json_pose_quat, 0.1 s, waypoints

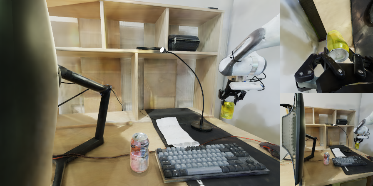R 771 -318 144, 27 -11 -96, 39 92 0, 64. Camera 129 380 339, 97 -17 -16, -17 -99 0
{"arm": {"position": [0.771, -0.318, 0.144], "rotation": [0.144, 0.194, 0.970, -0.028], "gripper": 0.064}}

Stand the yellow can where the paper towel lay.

{"arm": {"position": [0.759, -0.313, 0.158], "rotation": [0.127, 0.194, 0.972, -0.025]}}
